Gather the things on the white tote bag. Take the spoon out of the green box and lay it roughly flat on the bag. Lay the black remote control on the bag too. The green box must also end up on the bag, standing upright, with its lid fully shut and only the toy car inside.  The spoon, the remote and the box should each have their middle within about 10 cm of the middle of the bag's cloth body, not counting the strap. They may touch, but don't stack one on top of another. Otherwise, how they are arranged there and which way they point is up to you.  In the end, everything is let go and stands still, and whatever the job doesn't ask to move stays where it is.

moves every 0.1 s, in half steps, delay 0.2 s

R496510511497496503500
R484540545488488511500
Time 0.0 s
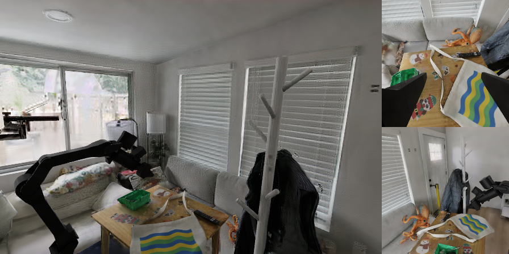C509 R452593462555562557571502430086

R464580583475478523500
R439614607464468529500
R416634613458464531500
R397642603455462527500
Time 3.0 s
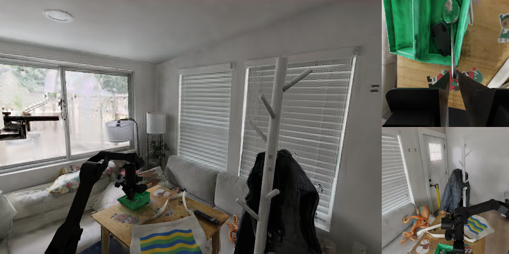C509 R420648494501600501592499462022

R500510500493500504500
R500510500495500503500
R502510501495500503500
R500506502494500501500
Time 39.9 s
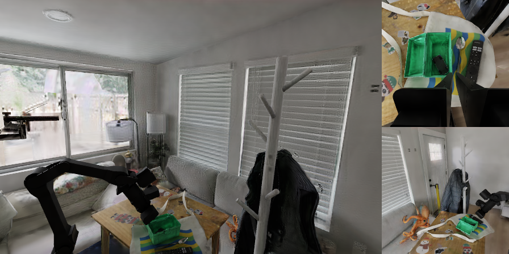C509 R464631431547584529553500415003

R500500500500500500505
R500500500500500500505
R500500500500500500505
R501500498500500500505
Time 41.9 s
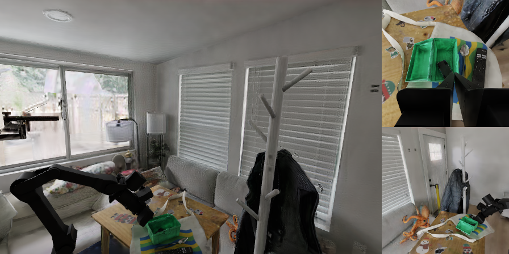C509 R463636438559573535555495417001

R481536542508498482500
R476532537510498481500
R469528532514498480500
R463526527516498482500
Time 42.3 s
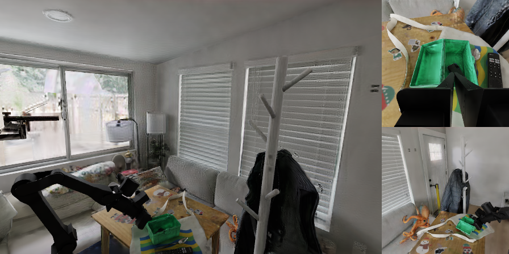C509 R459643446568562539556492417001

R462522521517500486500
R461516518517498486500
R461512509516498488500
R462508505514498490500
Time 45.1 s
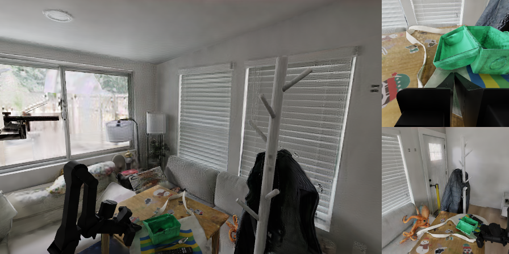C509 R448659453576539552556500417001

R514496515
R510490516
R502480516
R497472515
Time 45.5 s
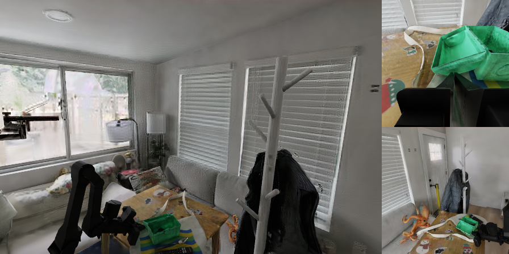C509 R450659456576539552556500417001

R495468512
R496468509
R499460504
R503454503
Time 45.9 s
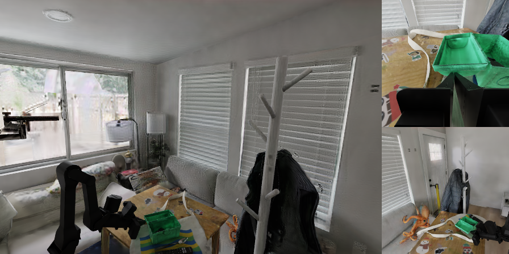C509 R450654458576539552557500418001

R505452497
R508454490
R512456483
R515460478
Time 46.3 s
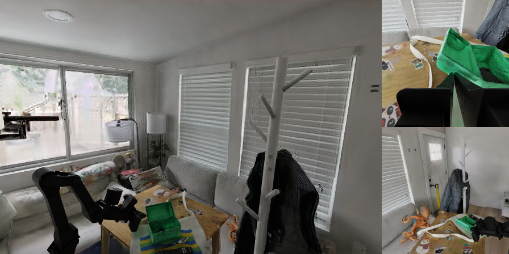C509 R451645458576539552556500417001

R515468478
R515480478
R515484478
R509490486
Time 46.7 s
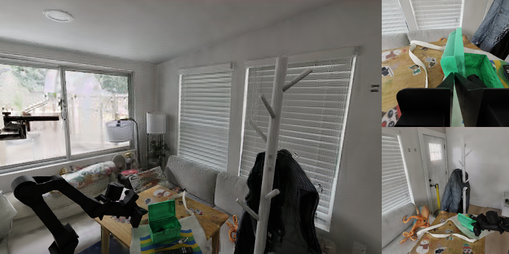C509 R454638454576539552556501417001

R511494485
R514498480
R516496473
R510498481
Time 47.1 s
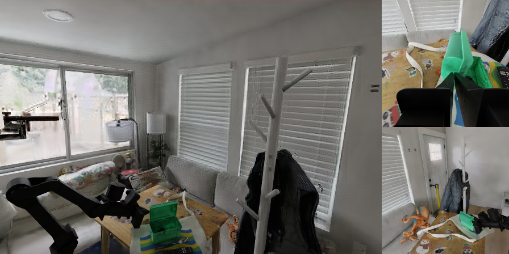C509 R456637451576539552556501417001

R510504483
R512508481
R517510475498500499500
R508506484
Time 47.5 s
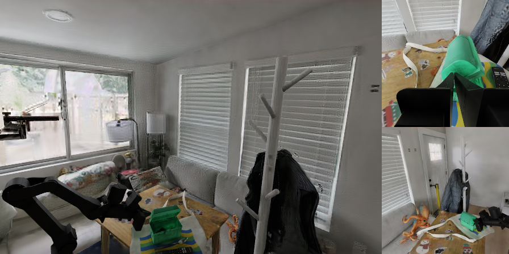C509 R460637446576539552556502417001

R499492486
R488480486
R487468489494500510521
R490462492490500517521
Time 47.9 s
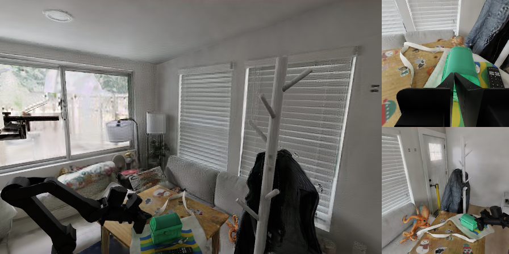C509 R460636443576539552556501417001

R493456496486500520531
R493460496486500518518
R491458496488500517532
R490460494486500520518
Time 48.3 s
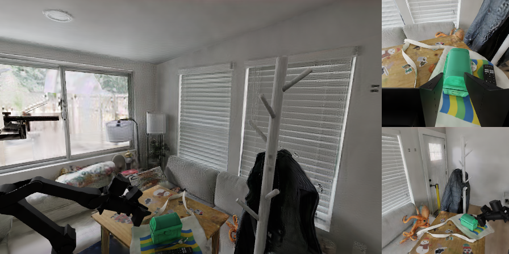C509 R458628442570552548556501417047

R492460494486498520532
R493458496486498520517
R495476497492500510511
R498492500
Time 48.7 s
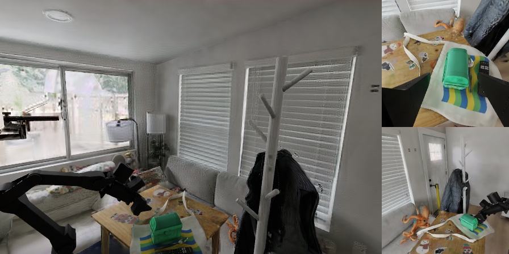C509 R457621441564564543556500417082

hold
hold
hold
hold
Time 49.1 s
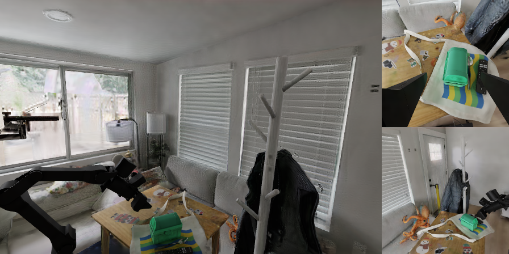C509 R456619441562567542557500417085

hold
hold
hold
hold
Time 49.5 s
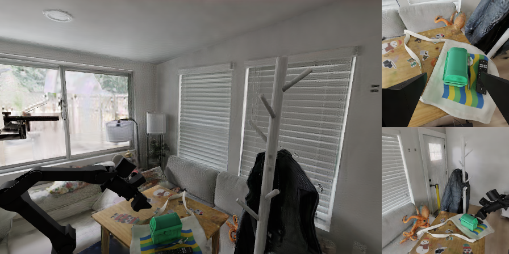C509 R456619441562566542556500417085

hold
hold
hold
hold
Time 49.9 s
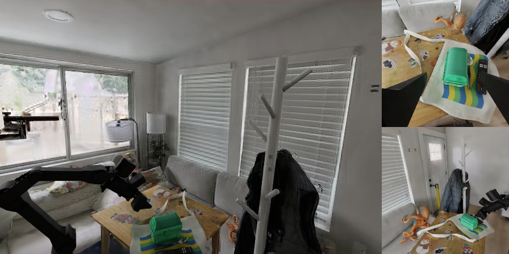C509 R456619441562566542556500417085

hold
hold
hold
hold
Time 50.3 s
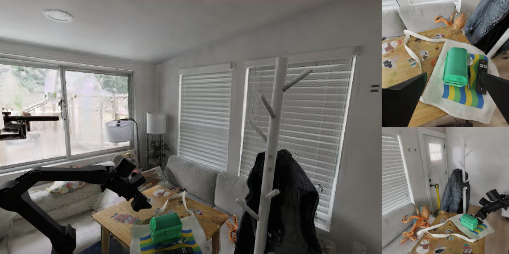C509 R456619441562566542556500417085

done
